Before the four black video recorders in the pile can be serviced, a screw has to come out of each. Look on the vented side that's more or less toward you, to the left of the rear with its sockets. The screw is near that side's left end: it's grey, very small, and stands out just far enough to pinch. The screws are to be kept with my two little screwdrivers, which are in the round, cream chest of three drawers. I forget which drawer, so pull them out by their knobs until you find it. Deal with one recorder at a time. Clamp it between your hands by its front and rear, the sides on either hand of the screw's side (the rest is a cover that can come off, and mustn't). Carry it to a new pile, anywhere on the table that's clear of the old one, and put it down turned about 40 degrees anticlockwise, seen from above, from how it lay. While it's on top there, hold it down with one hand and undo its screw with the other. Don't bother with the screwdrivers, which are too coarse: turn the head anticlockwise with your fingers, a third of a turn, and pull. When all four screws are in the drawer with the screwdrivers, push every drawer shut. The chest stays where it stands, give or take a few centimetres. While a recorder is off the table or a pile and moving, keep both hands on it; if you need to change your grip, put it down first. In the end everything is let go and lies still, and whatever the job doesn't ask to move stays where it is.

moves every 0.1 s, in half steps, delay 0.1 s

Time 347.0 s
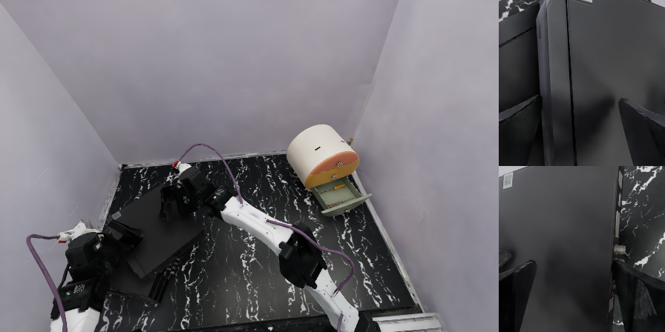C549 R429668349419550530556551565083 L402671325478555581567448553086

R545524543501510488500 L465518480489486507500
R545524543501512488500 L465518480489486509500
R545524543501512488500 L465520480489486509500
R547524545501512488500 L465518480489486509500
R543522541501512488500 L467518480489486509500
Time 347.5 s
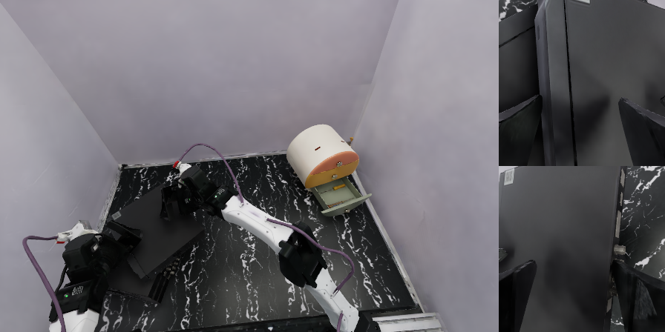C549 R429668349418550529555551566083 L402671324478555581567448553085

R538518535501512488500 L471518482489486507500
R527512522501510490500 L479518483490490505500
R512506505500506494500 L485516487492492503500
R502502494 L491512489494494504500
R491498485 L496510494
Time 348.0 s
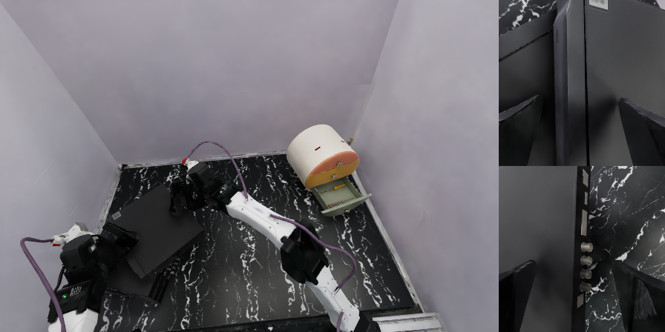C549 R435672355423554533561548563083 L398672322473557577566452558085

R483492481 L500508498
R477486480 L504508500
R474486476 L506510500
R472486474 L506510500
R472486474 L508510505
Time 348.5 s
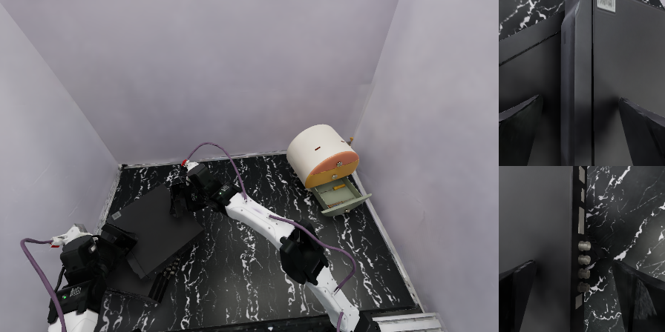C549 R434673354424555534562547562083 L398673322471558576565454560085

R472488474 L511506509
R474488476 L513504511
R473488478 L513504513
R475488482 L511504511
R479488485 L509504511
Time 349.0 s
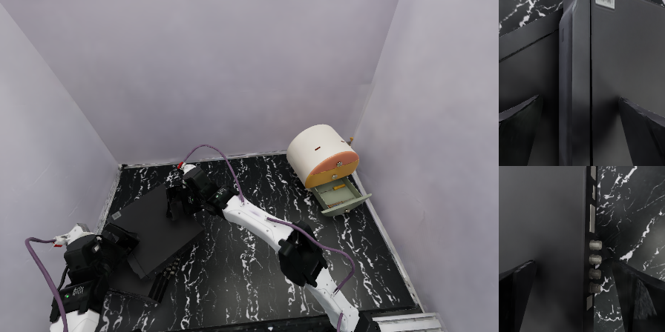C549 R432673351424555534562547563083 L399673322470557576566454560085

R481488489 L507504509
R483490491 L508504507
R484490493 L506504506
R484488493 L506504506
R484490493 L506504506
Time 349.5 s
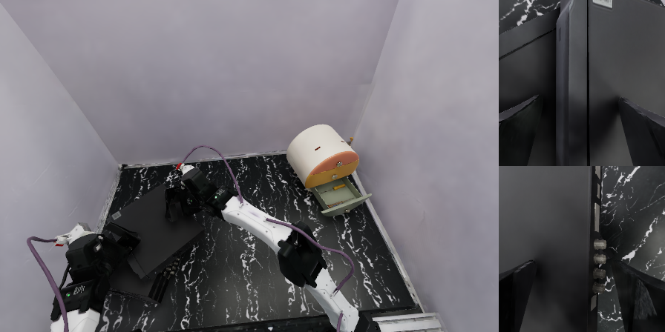C549 R431673351424555534562547563083 L399673323471557576566454560085

R488490495 L504504504
R494490498
R498492502
R500494504
R502494504
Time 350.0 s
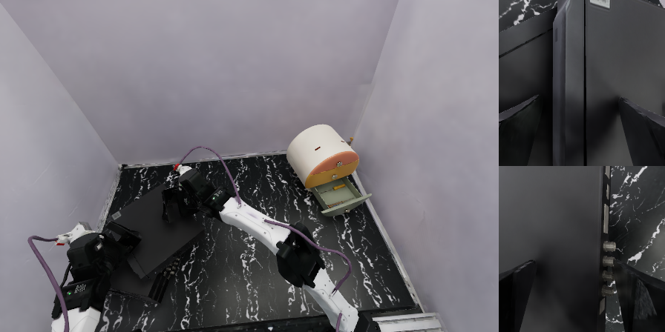C549 R430672349423554533561548563083 L399673324471557577565453559085

R502494504
R502496504
R502496504
R502496504 L500504498
R502496502
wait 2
L500502498
hold
R496498504500496500500 L508502501498498500500
R494498506500494500500 L516502505498494500500
R488500501500494500500 L519502509
R489512491498494498500 L517500511
R489524483496494494500 L509496511500494500500
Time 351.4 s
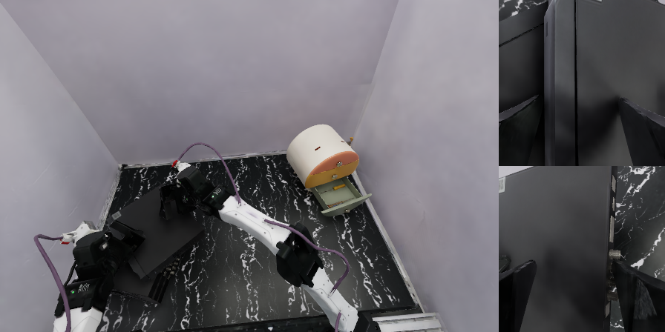C549 R428668351421551534559549564083 L402673325471557577565453559085

R487528479496494494500 L511496513
R479520462494490498500 L519490519504500496500
R471514448492484499500 L523484522507504492500
R464510435492480501500 L526480524509508491500
R462500437494480504500 L524476524511508491500
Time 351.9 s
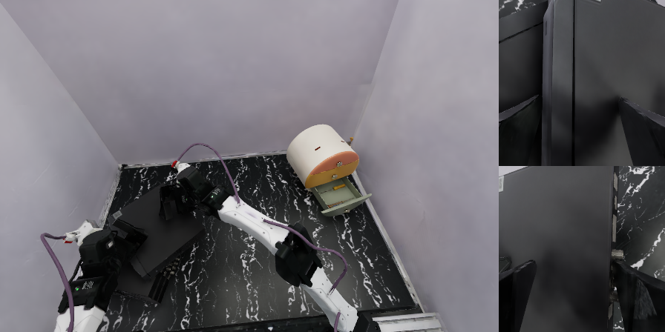C549 R428669351422552534560548564083 L403673326469556576565454561085

R462490439496480506500 L524470526515508491500
R468492446496482506500 L522470524513508493500
R469492452496484504500 L520472523513508493500
R473494456498486504500 L519472521513506493500
R477494460498486504500 L517474521511506493500
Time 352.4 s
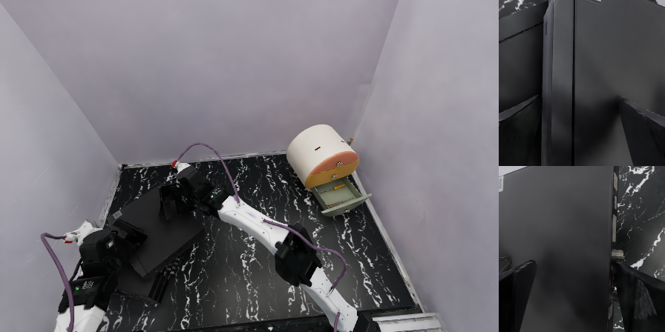C549 R428669351422552534560548564083 L403673326469556576565454561085

R478494466498488502500 L515474519510506495500
R482496471498490502500 L513474519510504495500
R482494471498490502500 L513474517510504495500
R482494469498490502500 L513474519510504495500
R482494469498490502500 L513474519510504495500
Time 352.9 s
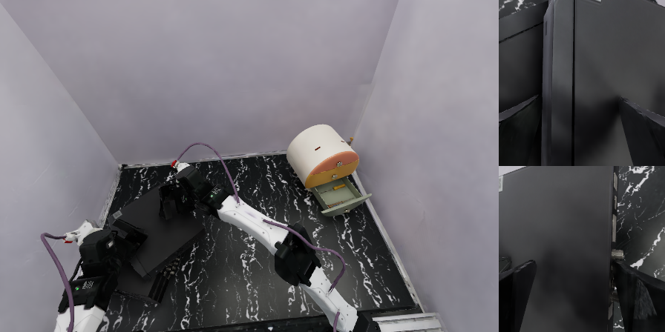C549 R428669351422553534561548563083 L403673326469556576565454561085

R482494469498490502500 L513474519510504495500
R482496469498490502500 L513474519510504495500
R482496469498490502500 L513474517510504495500
R482496471498490504500 L511476515510504495500
R480496471498490504500 L511476513510504497500
R480496471498490504500 L511478513510504497500
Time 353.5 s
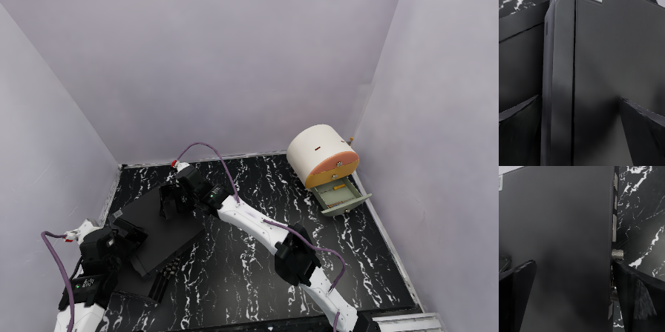C549 R428669351423553535561547563083 L403673326469557576564454561086

R482496471498490504500 L511478513508504497500
R482496473498490504500 L511478513508504497500
R482496473498490504500 L511480513508504497500
R484496475498490504500 L511480513510504497500
R484496475498492504500 L511480513510504497500
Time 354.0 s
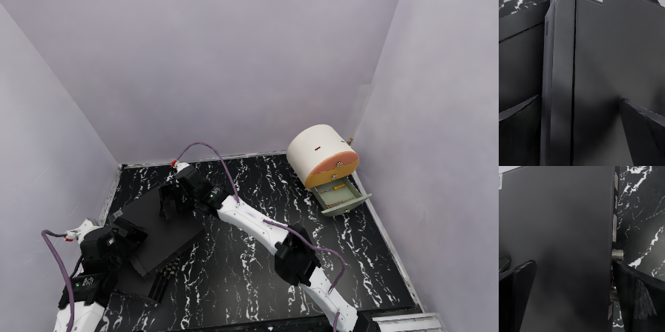C549 R428669351423553535561547564083 L403673327469558575564454562086

R484496475498492504500 L511480513510504497500
R484496475496492506500 L511480513510506497500
R484496475496492506500 L511480513510506497500
R484496475496492506500 L511480513510506497500
R484496475496492506500 L511480513510506497500
R484496475496492504500 L511480513510506497500
R484496475496492504500 L511480513510506497500
R484496475496492506500 L511480513510506497500
R476486464495488508500 L517478515513508493500
R467478454495484512500 L523474520515510491500
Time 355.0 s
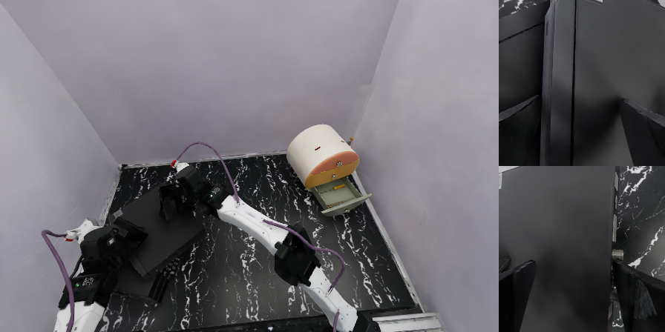C549 R428669351423554535561546564083 L403673327469558575564454562086

R460470443493478514500 L531470522517514489500
R452462435493474518500 L536466527519516487500
R458450439499476516500 L542454533519516487500
R464440443507478517500 L547440539521516489500
R473434450509478515500 L555430546521516491500
R481428457509480515500 L563422552523516492500
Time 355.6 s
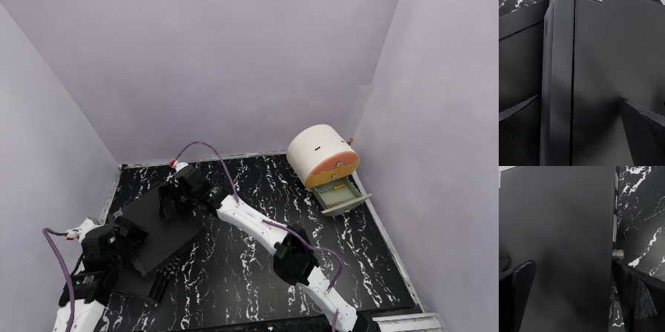C549 R428670352424555535561543566084 L404673327468560573564457564087

R491422461507482515500 L566416559527516490500
R498418468505484514500 L570412565531516490500
R506412472503484516500 L573408571535518488500
R512410475503486516500 L577406575537518488507
R518408477501486518500 L579404580539518487500
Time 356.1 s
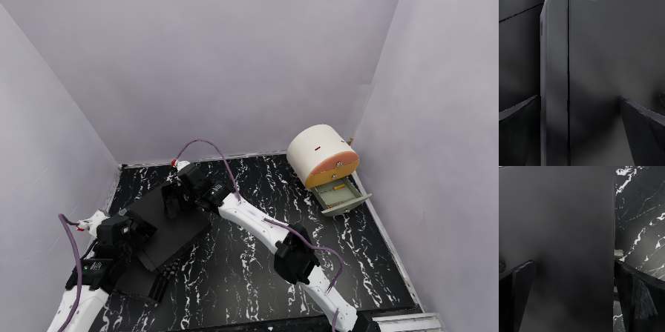C549 R432671355427557537564538567084 L411672330468564570566462565088

R522406477499488518500 L579404582541518485500
R526404478499488520500 L579402584543518483500
R526404476499488522500 L577400583545516483500
R528404476499486522500 L576398585547514483500
R525402480500486524500 L574396587547512483500
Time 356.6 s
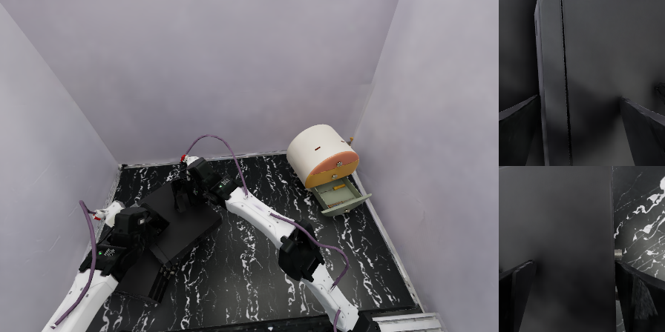C549 R441671361431561540568536564084 L420672335473566570570463561088

R523400482500486526500 L572394589549510483500
R510400473500484526500 L557394580549508483500
R508398472502484528500 L557392582549506483500
R510398475502484528500 L556388584551506481500
R506400470502482528500 L551388582551506481500
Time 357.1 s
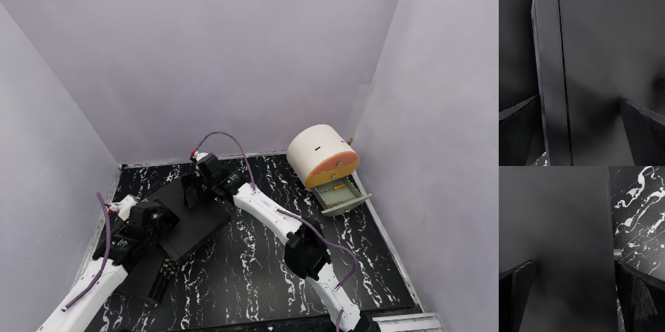C549 R448672364433562541571535561084 L426673339476567570572464559088

R510398477502482528500 L554386584551506481500
R509398479504484528500 L556386584551504481500
R506398474504484528500 L553384582551504481500
R498396470504482528500 L547384575554502480500
R498394472506482530500 L547384577554502480500
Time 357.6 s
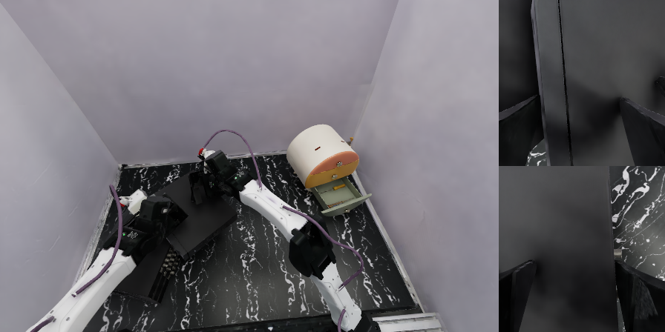C549 R452672367434563542572536559084 L430673342477567571574465557088

R494396470506482530500 L541382575554502480500
R492396467506482530500 L541382575554502480500
R500394474506484530500 L547382579554502478500
R496394474506484530500 L543382577554502478500
R494394472506482528500 L543382577554502478500
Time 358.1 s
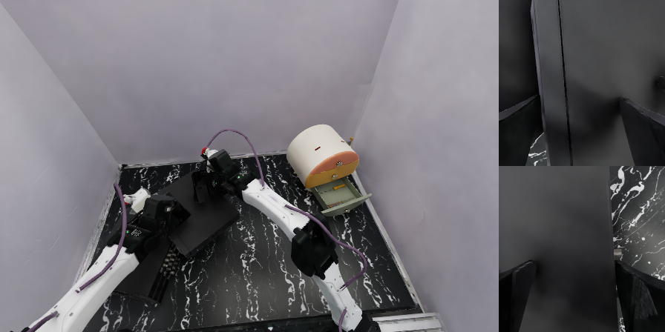C549 R454672368434563542572536559084 L432673344478567571575465557088

R500394476506484528500 L549380581556502478500
R496394474506484528500 L547380577556502478500
R496394472506484528500 L545380577556502478500
R490396467506482528500 L539380573554502478500
R500396472506484528500 L547378577554502478500
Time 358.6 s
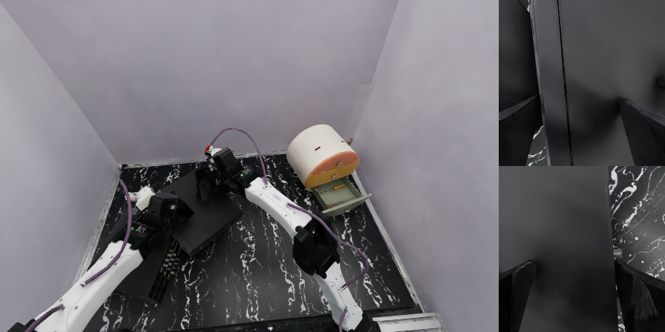C549 R456672370435563543573536558084 L434673345478567571575465556088

R498398472506484528500 L547380577554502478500
R496396470506484528500 L545378575554502478500
R488396467506482528500 L537378571554500478500
R496396474508484529500 L545378577554502478500
R496398472508484529500 L545378577554502478500
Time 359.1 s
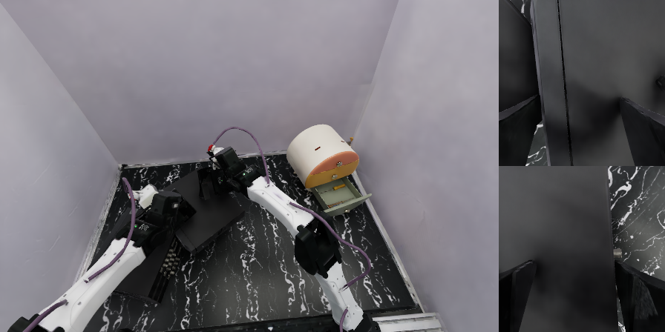C549 R458672371435563543573536557084 L436674346479567571576465555088

R496398472506484528500 L545378575554502478500
R488396467506482528500 L539378571556500478500
R496398474508484529500 L547378575556502478500
R496398474508484529500 L547378577556502478500
R496398474508484529500 L545376577556502478500
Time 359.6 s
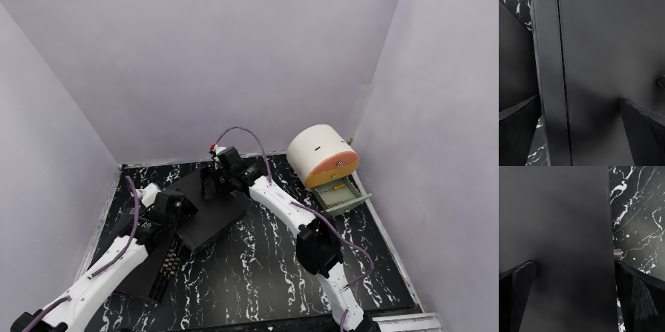C549 R460673372436563544574536557084 L438674348480567571576466554088

R490396471508482529500 L541376573556500476500
R484396469508482529500 L535376571554500476500
R484396469508482529500 L535376569554500476500
R484396469508482529500 L535376569554500476500
R484396467508482529500 L535376569554500476500
R484396469508482529500 L535376569554500476500
R484396469508482529500 L535376569554500476500
R484396469508482529500 L535376569554500476500
R484396469508482529500 L535376569554500476500
R482396469508482529500 L535376569554500476500
R484396469508482529500 L535376569554500476500
R500500500500500500500 L500500500500500500500
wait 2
R500490498 L502496502
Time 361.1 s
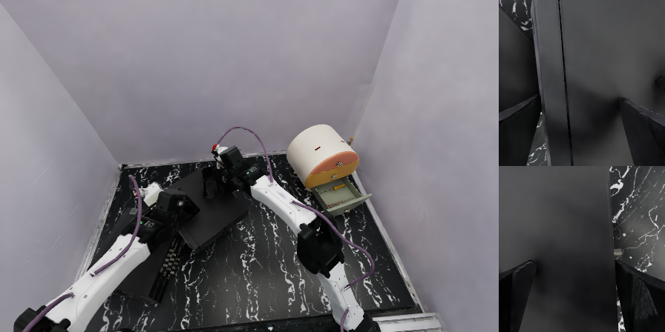C549 R461674372436564543574536557084 L439674348480567571577466554086

R500484498 L502494504
R500482498 L502494504
R500482498 L502494504
R492470497504498506500 L505480510508500497500
R486458495507496511500 L507466519514500495500
R486458495507496511500 L507468519514500495500
R486460495507496511500 L507468519514500495500
R486458495507496511500 L507468519514500495500
R486460495507496511500 L507468519514500495500
R486460495507496511500 L507468519514500495500
R486460495507496511500 L507468519514500495500
R488460495507496511500 L507468517514500495500
R488460495505496510500 L507468517514500495500
R488460495505496510500 L507468517514500495500
R488462495505496508500 L507468517514500495500
R488462495505496508500 L507468517514500495500
R488460495507496511500 L507470517514500495500
R488460495505496510500 L507468517514500495500
R500500500500500500500 L500500500500500500500
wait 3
R492486497502498504500 L502486506506500498500
R486474495506496506500 L505474514512500497500
R486474495506496506500 L505474514510500497500
R488474497506496506500 L505474512510500497500
R488476497506496506500 L505474512510500497500
R488476497504496506500 L505474512510500497500
R488476497506496506500 L505474512510500497500
R488474497506496506500 L505474512510500497500
R488474497506496506500 L505474512510500497500
R488476497506496506500 L505474512510500497500
R488474497506496506500 L505474512510500497500
R488476497504496506500 L505474512510500497500
R488476497506496506500 L505474512510500497500
R488476497506496506500 L505474512510500497500
R488476497506496506500 L505474514510500497500
R488476497506496506500 L505474514510500497500
R488476497504496506500 L505474512510500497500
R488476495504496506500 L505474512510500497500
R488474495506496506500 L505474512510500497500
R488476497506496506500 L505476512510500497500
R488476497504496506500 L505476512510500497500
R488476497504496506500 L505476512510500497500
R488476495504496506500 L505476512510500497500
R488476495504496506500 L505476512510500497500
R488476495504496506500 L505476512510500497500
R488476495504496506500 L505476512510500497500
R488476497504496506500 L505476512510500497500
R488476495504496506500 L505476512510500497500
R488476495504496506500 L505476512510500497500
R488476495504496506500 L505476512510500497500
R488476495504496506500 L505476512510500497500
R488476497504496506500 L505476512510500497500
R488476495504496506500 L505476512510500497500
R488476495504496506500 L505476512510500497500
R488476495504496506500 L505476512510500497500
R487474491503496508500 L507470519514500495500
R483474487501494508500 L508466525519500493500
R481472481499492508500 L508460531523500492500
R480472477499490508500 L510454537527500490500
R481462481499490510500 L511448539529500490500
R483454483501490510500 L515442541531500490500
R487452485501492510500 L517438543531500488500
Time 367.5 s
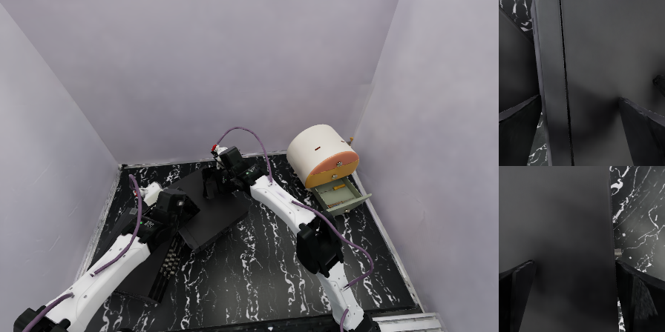C549 R461673372436563544574535557084 L439674348480567572577466554086

R489456485499492510500 L521436544531500488500
R493460487499494510500 L525436546529500488500
R497460490499496510500 L529434548529502488500
R500460494499496512500 L533432550529502488500
R504460496499498512500 L539432553529504488500
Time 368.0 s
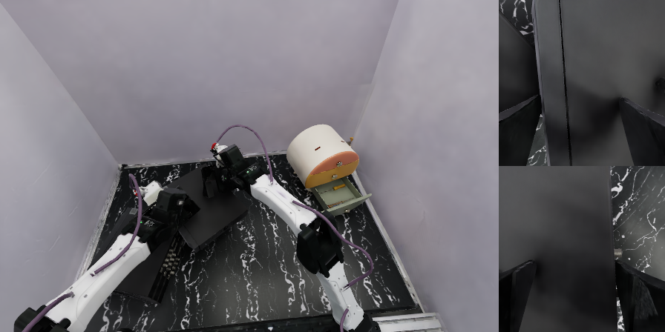C549 R462672373436563544574535557084 L439673350479566572577466554087

R508460497499498512500 L542434553531506486500
R508458497499498512500 L545436551529506486500
R508458497499498512500 L545438551529506486500
R512458499499498512500 L546436555529506486500
R512458499499498512500 L548436555531508486500
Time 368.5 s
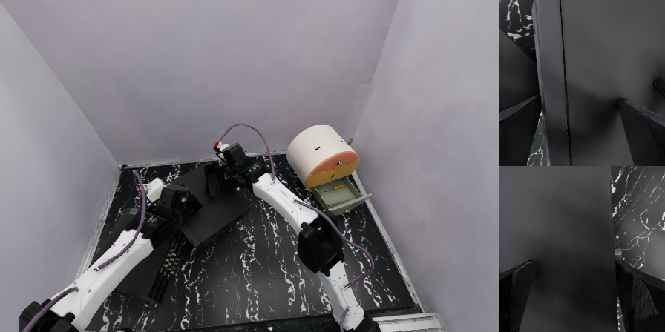C549 R464672375437563546575535556084 L441672352480565573578466552087

R512458497499498512500 L548434555531508486500
R512458495499498512500 L548434553531508484500
R514458497501498512500 L548432555531506484500
R516458497501500512500 L550432556531508484500
R516458497501500512500 L552432556531508484500
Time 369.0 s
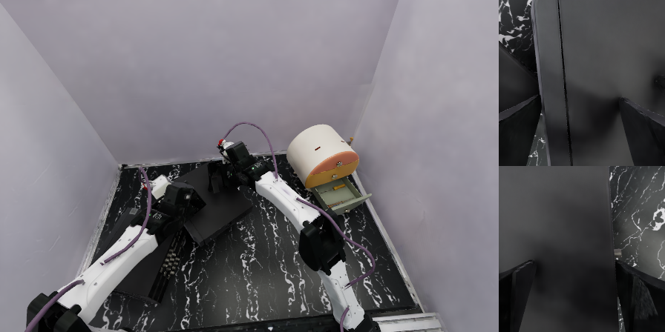C549 R467672377438563547576535554084 L443672354481565573579467551087

R516458499501500512500 L554432556533508484500
R516458501501500514500 L554432558533508482500
R518458501503500514500 L556432558533508482500
R518460501503500514500 L558430560533508482500
R520460503503500514500 L558430560533508482500
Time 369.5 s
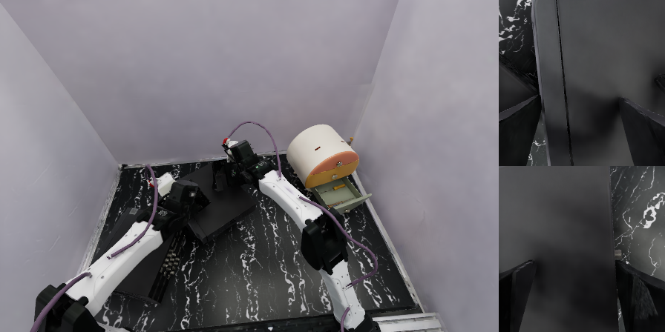C549 R471673380440563548578535552084 L447673357482565574581467549087

R518458505503500514500 L558430560533508482500
R518460505503500514500 L560432560535508480500
R518462503503500514500 L560432558535508480500
R520468503503500512500 L562436560533508480500
R520470503503500512500 L564438560533508482500
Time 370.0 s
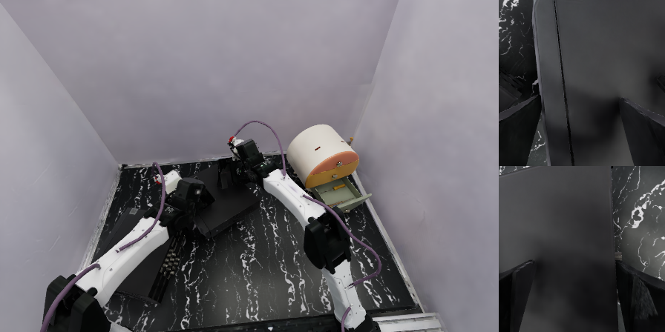C549 R475674383441563551580535549084 L451675360484565574582467547087

R522476507503500512500 L566442563535508482500
R524482508503500514500 L570446565535510480500
R523490510505500514500 L572450565537508480500
R525494510505498514500 L574454567537508480500
R525500512505498514500 L577458569537508480500
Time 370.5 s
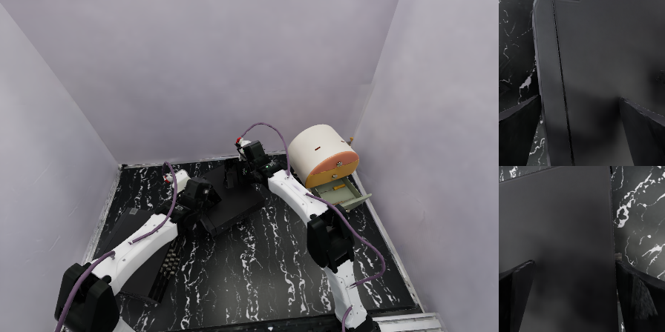C549 R480678386443563553581535546084 L456679364485564575583467545087

R525504514505498514500 L579460570540508479500
R523508514505496514500 L579464572540506479500
R523512514505496514500 L579464570542506477500
R519518513505494514500 L579464570542506477500
R515526511503492514500 L578466567540506477500
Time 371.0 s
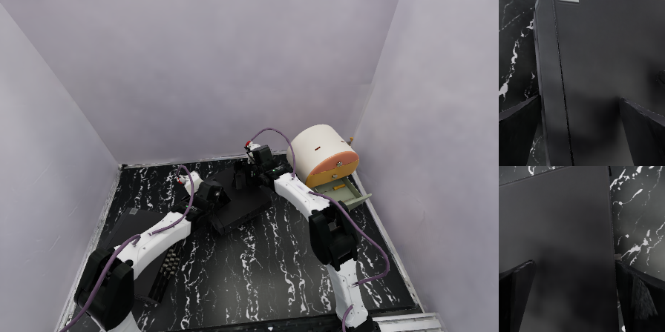C549 R488686392446561557584534543084 L462688370487562577584465542087

R510534507501492514500 L574470563538506477500
R506544502499490514500 L572472559538504479500
R502558498495488514500 L566470557536504478500
R499570492491488511500 L565470553536504478500
R495578488489486511500 L559470548534504478500
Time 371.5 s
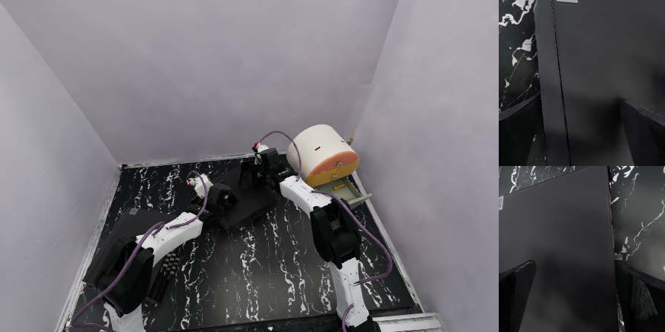C549 R493692397446557562584533542084 L468698375488559580584463540087

R491582483487484511500 L557470544534504478500
R488576477487484511500 L555464540534504478500
R486572473485484511500 L554458536534504478500
R489578461479486509500 L550462527527506480500
R493588453474488504500 L549468521523508480500
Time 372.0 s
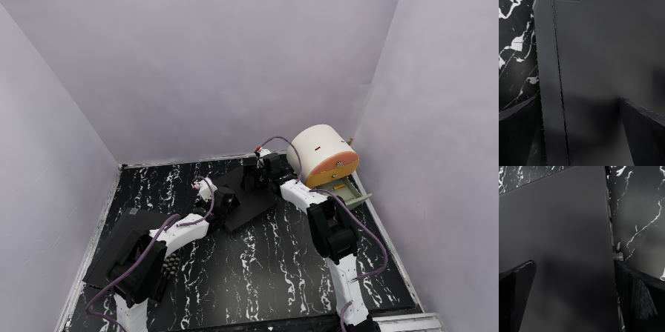C549 R494698399445555563583534544084 L469704377487558580584464540087

R503596450470490502500 L541476515519506483500
R512604449466492498500 L534488508513506485500
R537592458468504502500 L510504495507510488500
R562578470470516506500 L487520481501512490500
R562576468470516506500 L487520479499512492500
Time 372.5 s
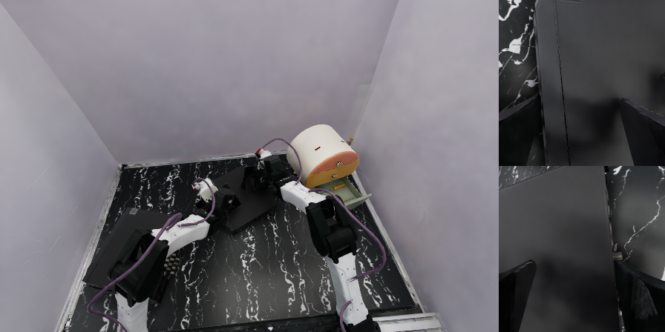C549 R495700400444553564583536543084 L469704378488554583584460538087

R582570474468524506500 L468532468490514495500
R595558484470530504500 L454542463484514501500
R605550491472536502500 L443550456480512503500
R605550495472534498500 L447552456478510506500
R598552497474530494500 L449552456477504512500
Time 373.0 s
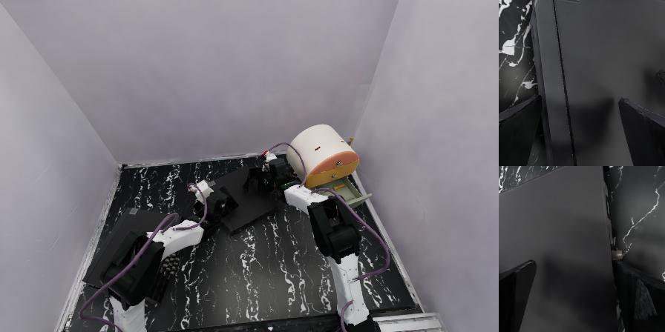C549 R497701398442551564581545537083 L468704377499553585583453530085

R594552500479528491500 L449550458477500516500
R594554500481526489500 L449550458477498516500
R592554500481526487500 L449550458477498516500
R592554500481526487500 L449550458477498516500
R592554500481526485500 L448548462479496519500
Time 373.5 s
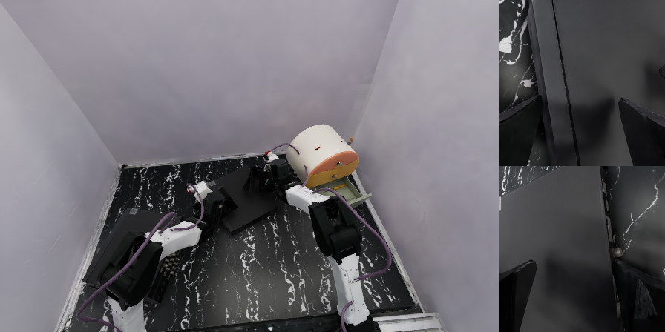C549 R497701398442551564581547536083 L468705375502555584584453528085

R584550500481522485500 L454536473483494517500
R572536507487520487500 L465528478485494515500
R527496512500508496500 L489508487494500504500
R483470507508494505500 L508488499502506494500
R474470504508490505500 L510490501503506492500
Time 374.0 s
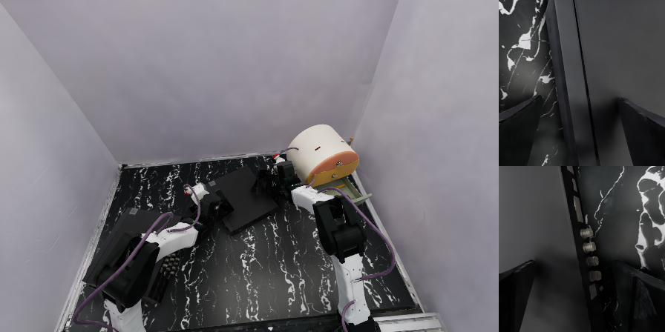C549 R505706397447558562584548527083 L465706374500557582585456530085

R474472504508492503500 L512490503503504492500
R480472507510494503500 L512490505502504494500
R479472511510494503500 L512492505504502494500
R481470511510494503500 L510492505504502496500
R481472511510494503500 L510490505
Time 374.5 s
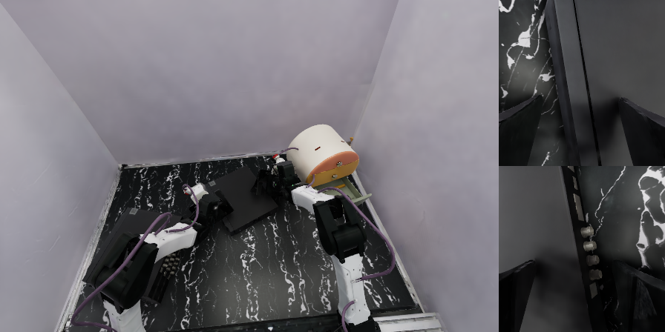C549 R505706396446558561583549527083 L465706374502557582585455529085

R483472511510496503500 L510492505
R485474511510496501500 L508494503
R487480509508496501500 L508494503
R490486505506496500500 L506496500
R494492504 L504498500
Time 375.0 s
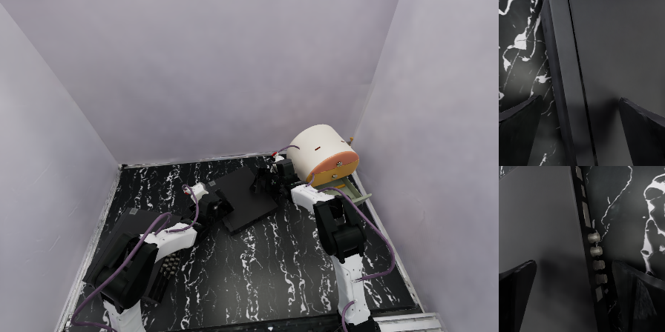C549 R503703397444555562582549530083 L465705374503556583584454528085

L504498500
hold
hold
R508476499 L500464500498502500490
R516454497 L498430500496504500490
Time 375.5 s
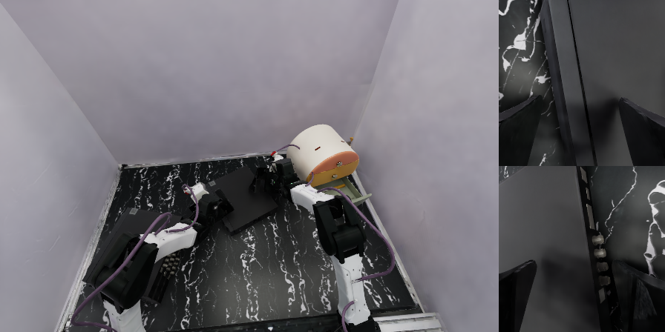C549 R503702397444555562582548531083 L466704374503556583584454528079

R523428486 L502418502490510501480
R530414476 L510420507484516503486
R528436474 L504458502482516505490
R529452460492504501500 L500508496469520510481
R530472446486506503500 L501540490461526513482
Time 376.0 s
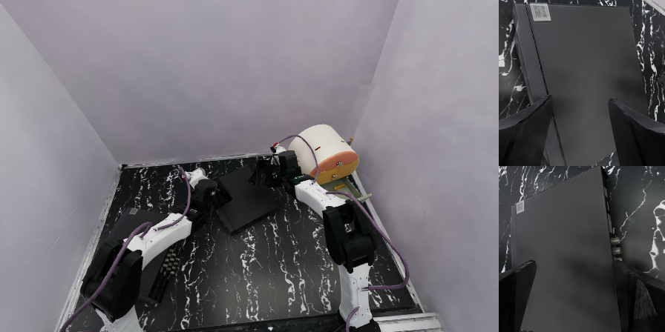C549 R503682394441548565580548537083 L469688377511557581585452521052

R530496444482506501500 L504540494463524514486
R523508427476508506491 L510548501463528514480
R514516417473508512491 L510566495457530515481
R510530414469510514494 L508570495457528515486
R498532410469510520488 L507568492459526513482
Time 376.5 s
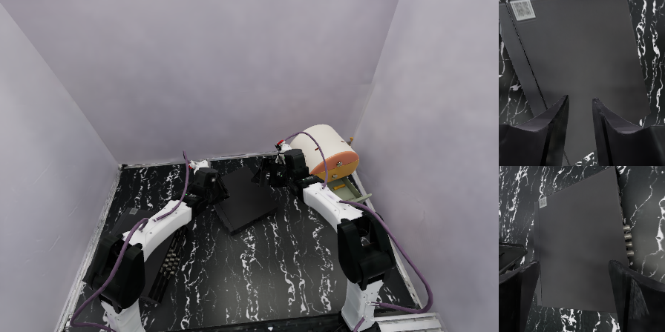C549 R506675384440548564578552534074 L473687380520566572589457515026

R486528411470510524488 L505566488461526513483
R476532410470508526491 L503562488465524512488
R470534410472506528487 L501562488469520512500
R470536412476506530487 L495564486471516510500
R474542416476506530491 L495562486473514510500
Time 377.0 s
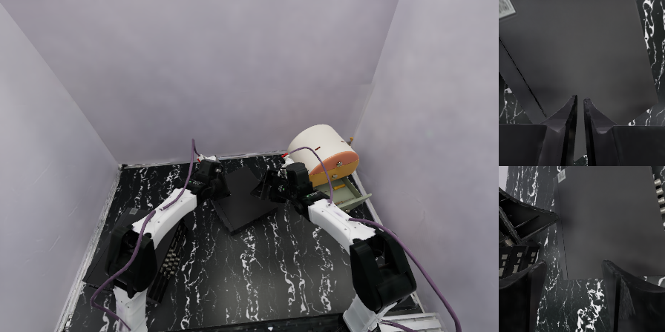C549 R501675366434546560570567525051 L476691381526576560592462508008

R476548418478504531485 L493558487477510508500
R473550422480502531486 L489558489480506507500
R477552426482500529490 L487556489481504507500
R477562428484498527486 L487558491483502507500
R476566434486498527486 L487560491485502507500
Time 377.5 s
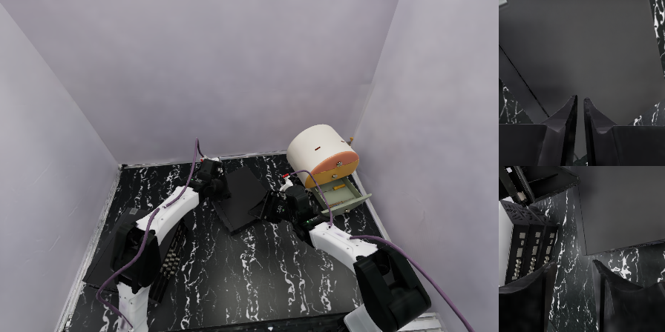C549 R497681352427540556559578521034 L476694380527578556593463507008

R482560447488498523490 L489558491486502505500
R481570455489500519500 L489562491486502505500
R482580467489500515500 L489568491485502507500
R488584473487502511500 L487570491485502507500
R491590481486502505500 L487568491485502507500
